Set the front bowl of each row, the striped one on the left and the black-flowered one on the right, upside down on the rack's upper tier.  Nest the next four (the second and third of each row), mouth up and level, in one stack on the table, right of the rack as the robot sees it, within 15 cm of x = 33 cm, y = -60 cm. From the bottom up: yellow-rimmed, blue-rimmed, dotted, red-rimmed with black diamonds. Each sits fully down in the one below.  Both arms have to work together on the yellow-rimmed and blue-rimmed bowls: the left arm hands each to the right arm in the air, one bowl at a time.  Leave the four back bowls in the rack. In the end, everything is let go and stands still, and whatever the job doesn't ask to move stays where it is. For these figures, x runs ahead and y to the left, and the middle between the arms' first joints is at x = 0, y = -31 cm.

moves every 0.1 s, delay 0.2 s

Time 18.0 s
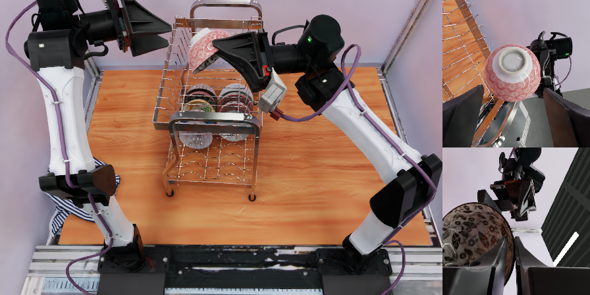C560 R492610373403488481516404478006 L470610384591512539529415457076

R498499499
hold
R500501502
R500501502
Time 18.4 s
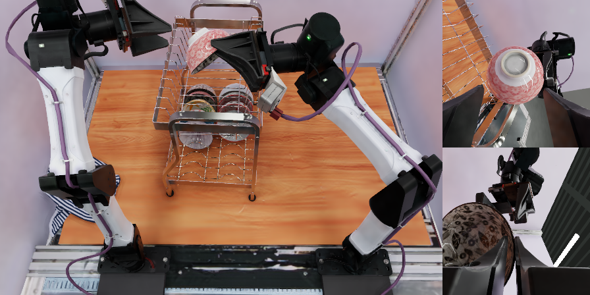C560 R491609372403489480516404479006 L470610385591512539529415457076

hold
hold
hold
hold
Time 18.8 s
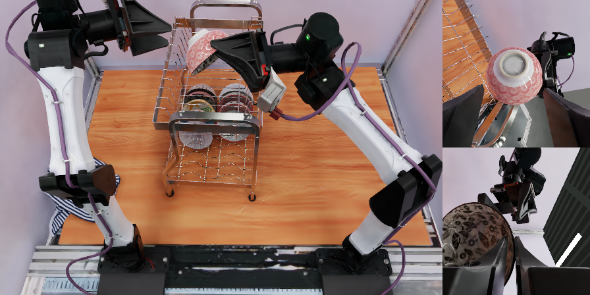C560 R491609372403489481515403480006 L470610385591512539529415457076

hold
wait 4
L507502501
L514504501500499500500
L523506503501498500500
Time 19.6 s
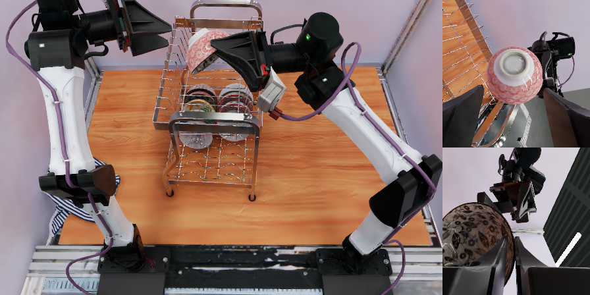C560 R491609372402489481515403480006 L470610385591512539529415457076

L525500500502497499500
L519492498505496499500
L515487499506496498500
L512487501505496498500
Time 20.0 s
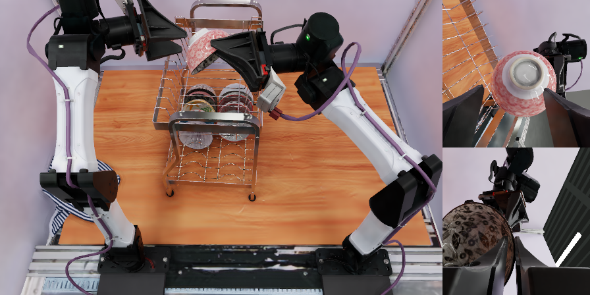C560 R491609372402489481515403480006 L476616387592514537530413460076

L511489502503496498500
L510490501502497499500
L507491501501497499500
L506492501
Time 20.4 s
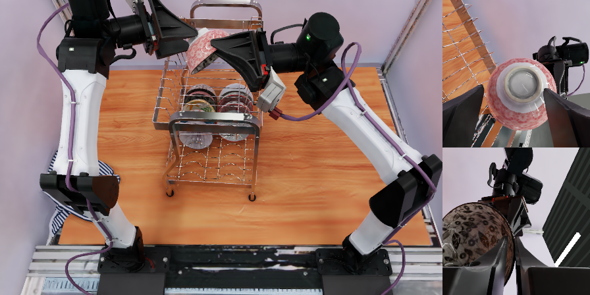C560 R491609372402489481515403479006 L482615388591513539530415457076

L508493501
L509494502
L509494502
L507495501
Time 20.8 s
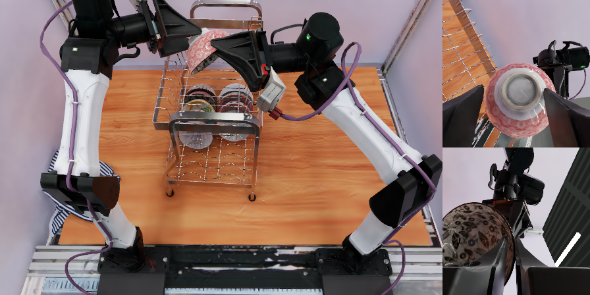C560 R491609373402489481515403479006 L483615389590512541531416456076

L505495500
L503495499
L503495499
L503495499
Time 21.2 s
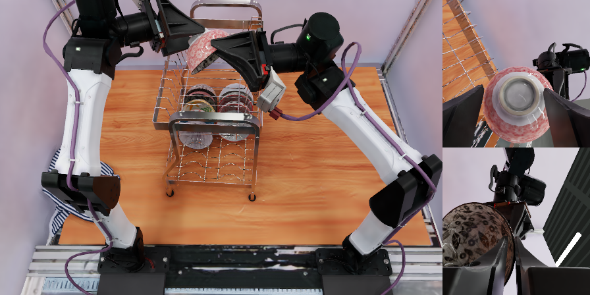C560 R491609373402489481515403480006 L485615389590512541531416456076

L502496499
L500497498
L499497498
L499498499
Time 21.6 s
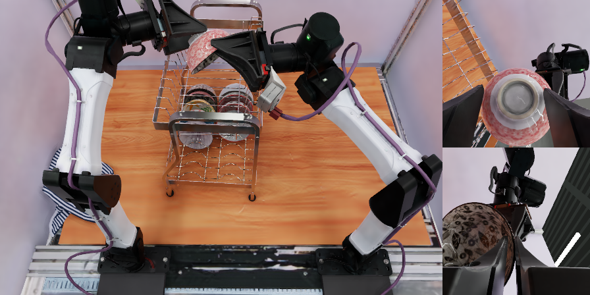C560 R491609373402489481515403479006 L486614390591512541531416456076

L498498499
hold
hold
hold
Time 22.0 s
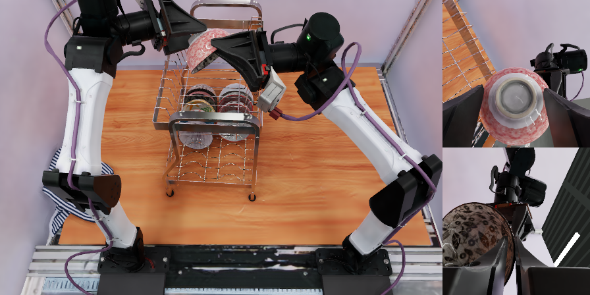C560 R491609372402488481516404479006 L486614389591512541530415457076

hold
L498498500501500500492
L498496501501500500492
L498496501501500500460
L499498501500500500460
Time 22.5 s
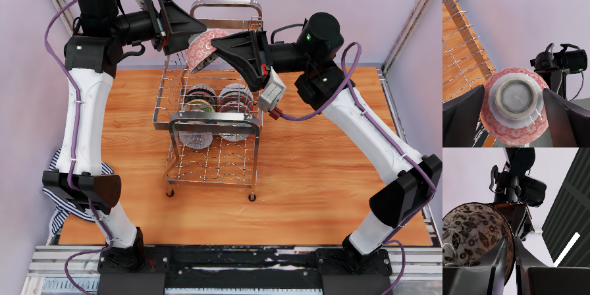C560 R491609373402488481516404479006 L486613389591512541530415457071

L500501500499501500460
L500501499499501500460
L500501499499501500460
L500501499500501500460
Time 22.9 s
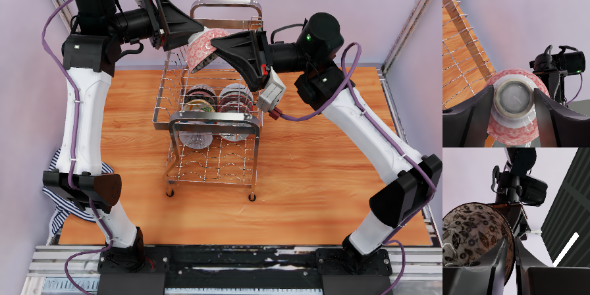C560 R491609372403488481516404478006 L485612390590511542531415456051

R500502500499500500536
R500502500499500500536
R500502500499500500531
R500502500
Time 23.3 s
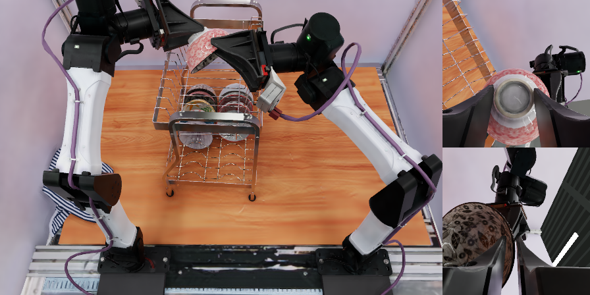C560 R491608372403488481516404477025 L485613389590512542531415457051

R500502500 L501497499
L501497499
L500498500
R509503500 L500498500
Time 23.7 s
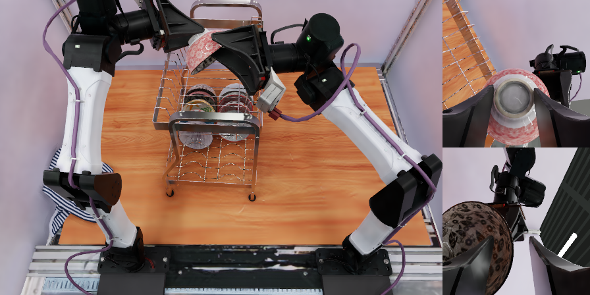C560 R491609372403488481516404477041 L485613389590512541531415458051

R519504500 L500498500
R533505499
R544502499501500500500
R535499497
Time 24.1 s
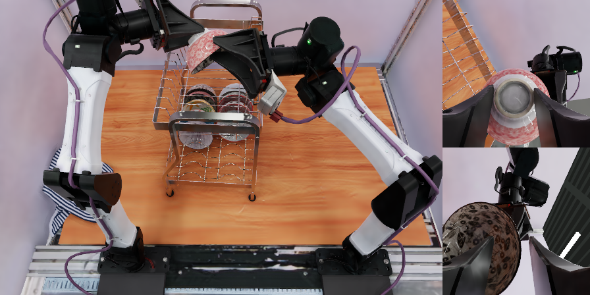C560 R493611372402488482516403480041 L485613389591512541530415457051

R534490494504501501500
R533484493505503501500
R534486495504504500500
R538484498506508501500 L501501500501498502490
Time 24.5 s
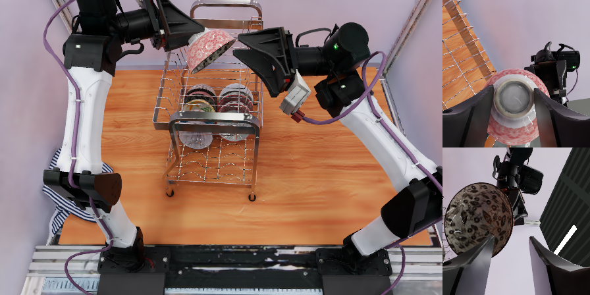C560 R505610373402487485516404477041 L485613390591511541530415456051

R536485498506509501500 L502504502503495504490
R524494500503506500500 L503509505506491508490
R513499503501503499500 L505513508507488512490
R503504505 L506516509509485515490
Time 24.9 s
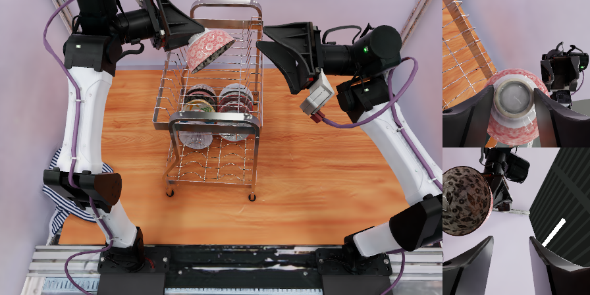C560 R516603371401485493516406469041 L486614391590512542532417455051

R500508507 L504517511510483518490
R500508508 L501516512511481519490
R500508507 L498515513512480521490
R500508507 L496514515512480522490
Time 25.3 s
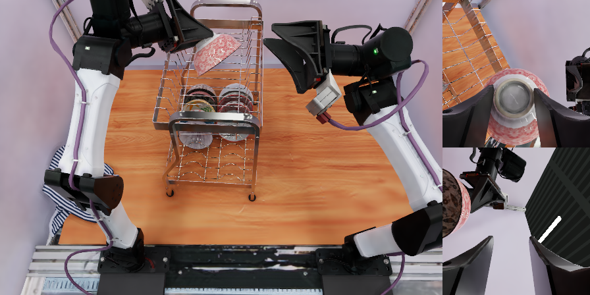C560 R518602370401485495516407467041 L489619393583520552547425453051

R500507507 L495513516512480522490
R499505506 L493510517512480523490
R499503503 L492506518513480523490
L492504520514480523490
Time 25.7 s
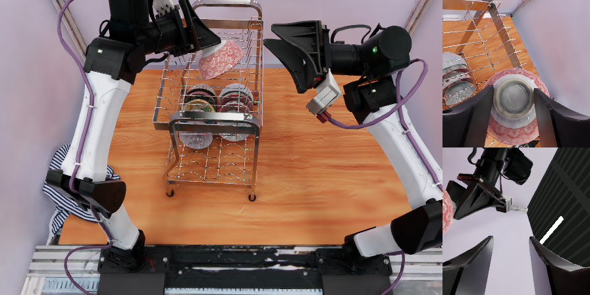C560 R518603372401486495515406468041 L491625396570530565567441454051

R501497498 L493505523513481523490
R501497498 L494508525512480524490
R501497498 L494507525511481523490
R501497498 L492503520509484518490
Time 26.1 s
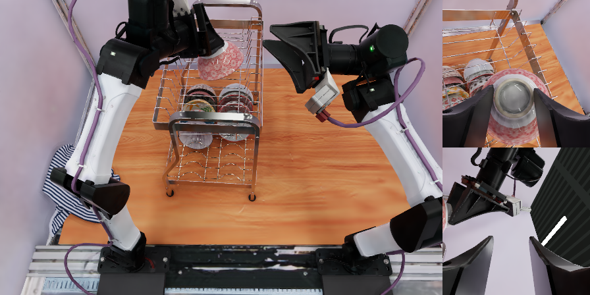C560 R518605373401486495514406470041 L492627399554535577583462459051

R501496498 L491499517509486515490
R501497498 L490496515509486513490
R501497498 L493494514509487513490
R501497498 L496493512508489511490
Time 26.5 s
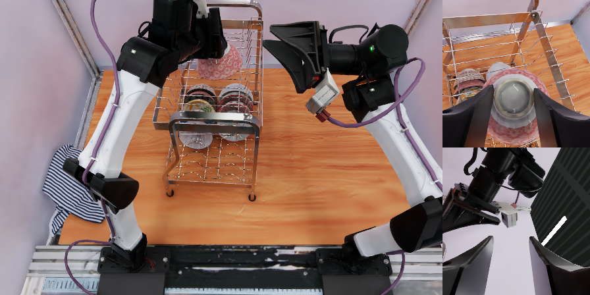C560 R518605373401487495514406470041 L492632403539539583592480466051

R500497498 L496493513508489511490
R500497498 L495495512507489512490
R500497498 L494495510507490511490
R500497498 L495494507506492508490
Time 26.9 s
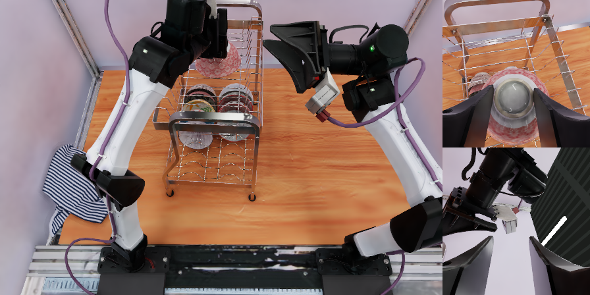C560 R518605373401487495514406470041 L493632406529538588595492471051

R500497498 L493494505504493505490
R500497498 L494493504504494503490
R500497498 L495493504503495501490
R500497498 L496493503503496501490
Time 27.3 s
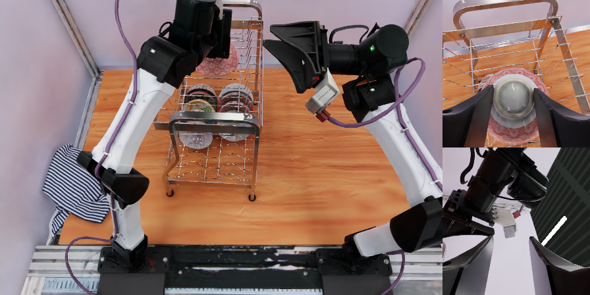C560 R518605373401487495514406470041 L493632407523537590597499475051

R500497498 L497493503503496501490
R500498499 L498494503503497501490
L499495502502498500490
L499497501
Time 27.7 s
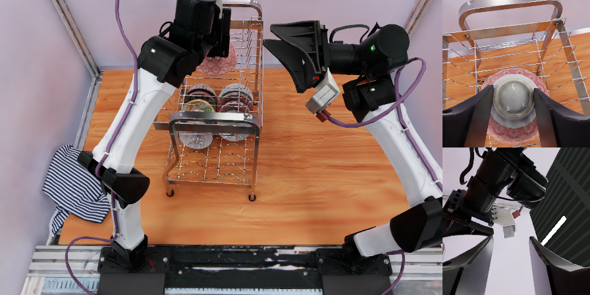C560 R518604373401486495515406469041 L492632408521536591597501477051

L500497501
hold
hold
hold
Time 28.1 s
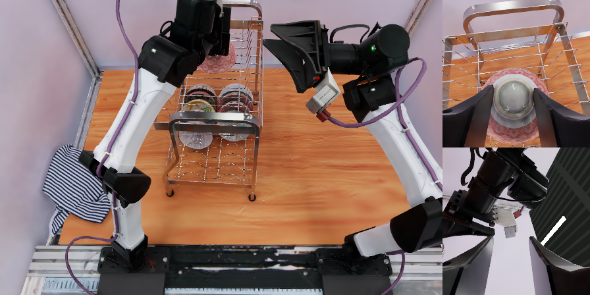C560 R518604372401486495515406469041 L492631408519535592598501479051

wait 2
L500507500500498500490
L500513500500495500490
L499519500500495500490
L498517498501495499490
L495504496504496496490
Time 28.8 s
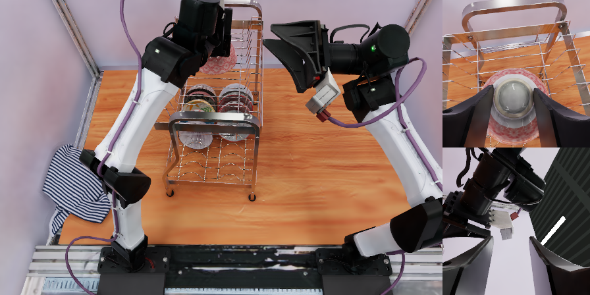C560 R518604372401486495515406469041 L492635409517537591598503480051

L493501494503497496490
L494501495502498497490
L496500496
L496500496
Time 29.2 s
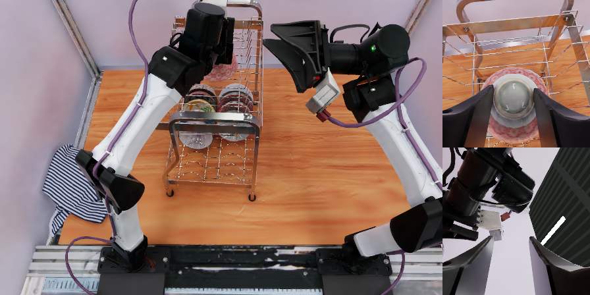C560 R518604372401486495515406469041 L493639409515536592598503482051

L496500496
L496500496500499499526
L496501496500499499526
L496501496500499499524
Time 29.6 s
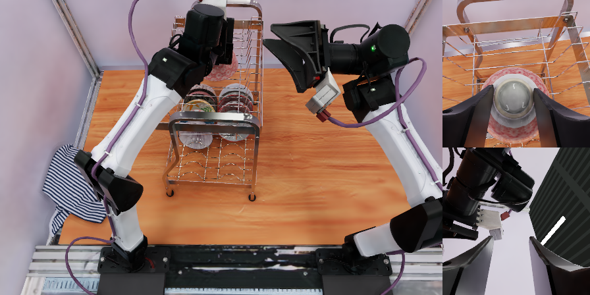C560 R518604372401486495515406469041 L493639409515535592598502483051

L497502496
L499504498
L500506500
L501508500
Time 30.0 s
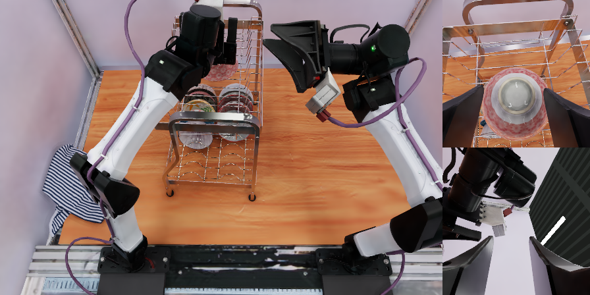C560 R518604372401486495515406469041 L491637408515533593599501484076

L501508500
L501507500
L500495500
L501483500
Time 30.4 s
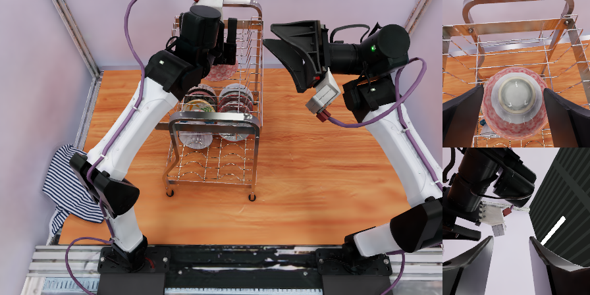C560 R518604372401486495515406469041 L491637408515533593599501484076

L491469501504502500467
L482461501508504500467
L467474499507506502477
L457476498507508502500
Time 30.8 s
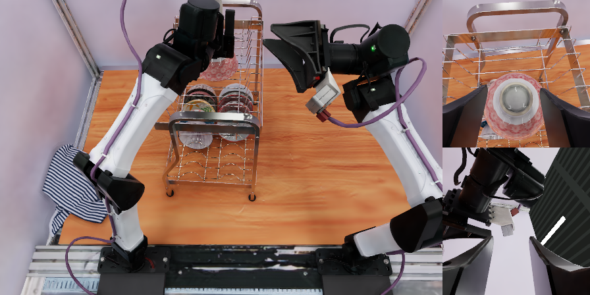C560 R518604372401486495515406469041 L492632408515531594599500484066

L452476496507509502500
L469477497507509501500
L475482497507510501500
L475492499506511503500
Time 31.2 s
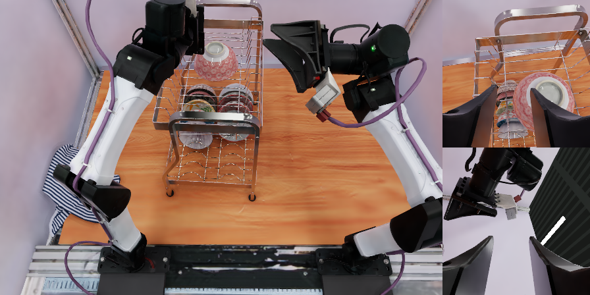C560 R518604372401486495515406469041 L476627408517528594598501482043

L467499499505511504500
L472493500505509503500
L474490497507510502500
L476492496507512502500
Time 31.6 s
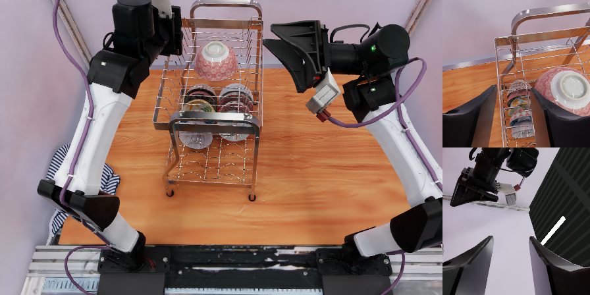C560 R518604372401486495515406469041 L465627407520527594598502478043

L469500495506513503500
L475498498506510503500
L483505496506512503500
L489513494506514504500
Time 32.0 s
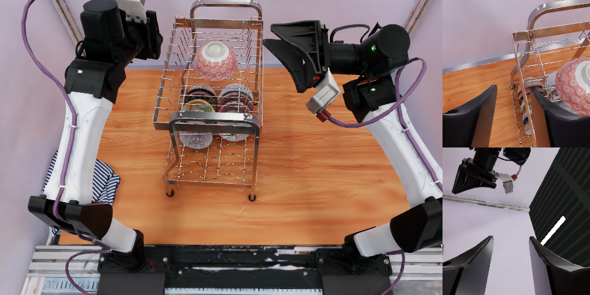C560 R518604372401486495515406469041 L453628406524526594597503474043

L483523493505515504500
L483527494506513504500
L492527494507515504500
L500529493507516504500
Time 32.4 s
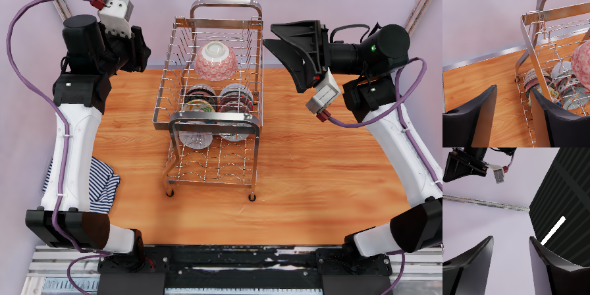C560 R518604372401486495515406469041 L446637404530527591595504468043

L504515496508514504500
L503515496508513504500
L503518496508513504500
L502529493506514504500
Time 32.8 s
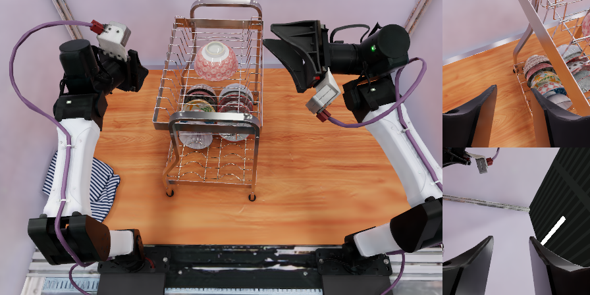C560 R518604372401486495515406469041 L443649401537529588592504460043

L502521496505511504500
L504521496506511504500
L505522496506512503500
L505532493506513503500
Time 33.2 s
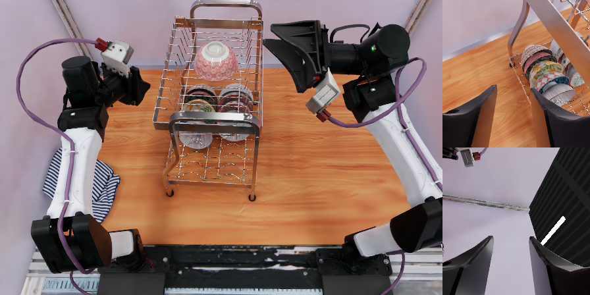C560 R518604372401486495515406469041 L443659399544529585588505452043

L503523496505511503500
L505523496505512503500
L506522495506513503500
L507533493505514503500
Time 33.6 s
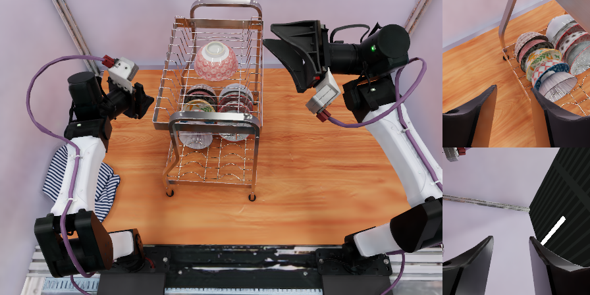C560 R518604372401486495515406469041 L444671396550530581584506446043

L505526494504511503500
L507525495505512503500
L509525496506513503500
L509533494504513502500
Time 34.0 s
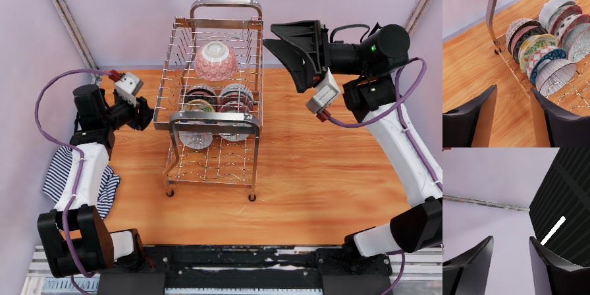C560 R518604372401486495515406469041 L445681394556531577579507439043

L512538493502514502500
L513534494503513502500
L513528495504513502500
L511521496504511502500
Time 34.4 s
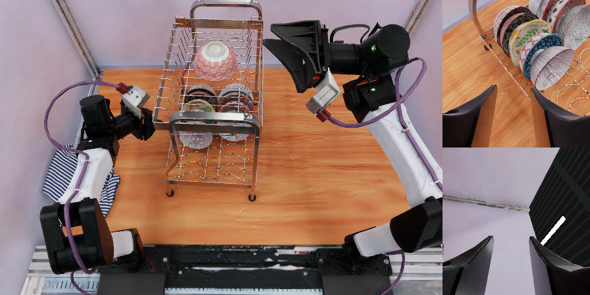C560 R518604372401486495515406469041 L447691391562531572574508433043

L513516497504511502500
L514512496504510502500
L515512496503510501500
L513511495502509501500
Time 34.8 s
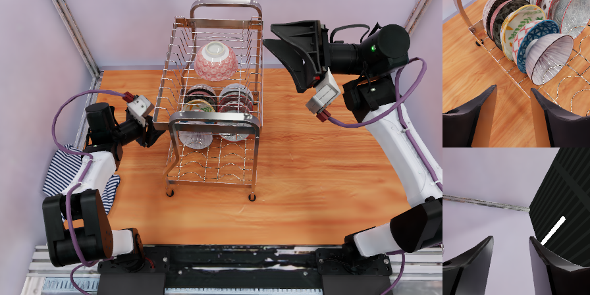C560 R518604372401486495515406469041 L449698390565532569570510429043

L512511496502508501500
L512511496501508501500
L512511496501508500500
L511511496500507500500
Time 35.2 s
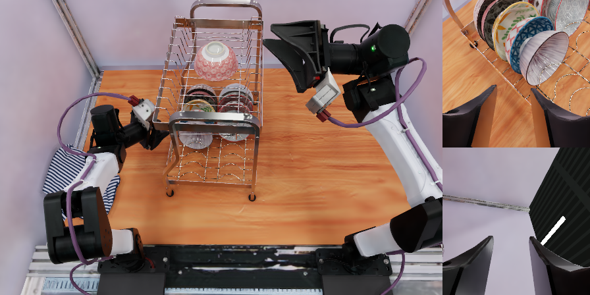C560 R518604372401486495515406469041 L452700389568532566567512426043

L509509496501507500500
L508506496501506500500
L506504498501506500500
L506504497500505500500
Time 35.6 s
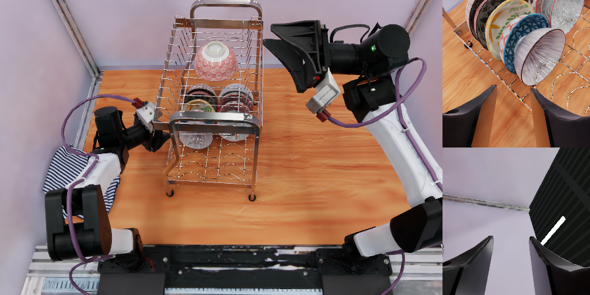C560 R518604372401486495515406469041 L453702389569533565565512425043

L506504497500505500500
L506504497500505499500
L505504498500505499500
L503503498500503499500
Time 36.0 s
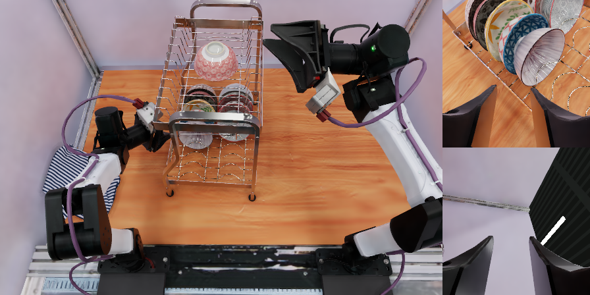C560 R518604372401486495515406469041 L454703389570532564564513424043

L502500499
L500498500
hold
hold
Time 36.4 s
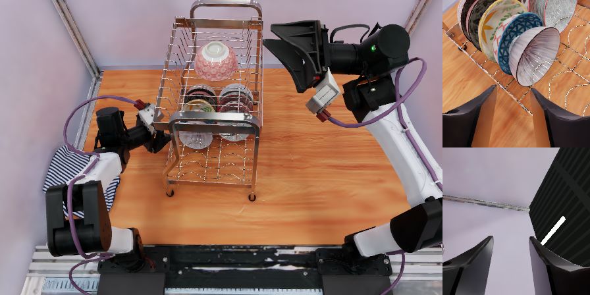C560 R518604372401486495515406469041 L455704388572532561561512422043

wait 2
L502500501502502502500
L506500503505504504500
L511500505509507508500
L515500508511510510500
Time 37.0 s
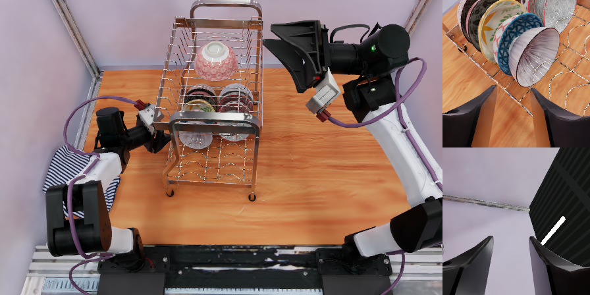C560 R518604372401486495515406469041 L455704388572532561561513421043

L516501510513511512500
L514500513515510512500
L514496516517510513500
L514492519518510513500
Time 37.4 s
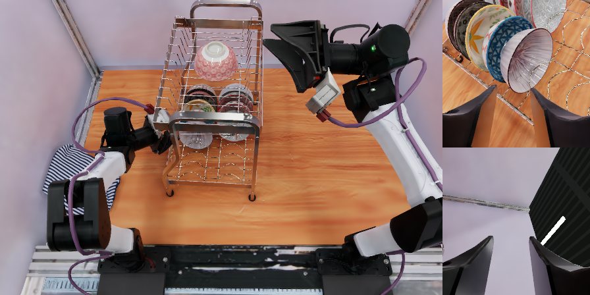C560 R518604372401486495515406469041 L460706388576533556550524417043

L513491520519509513500
L512492521519509513500
L512494519518508512500
L512494519518508512500
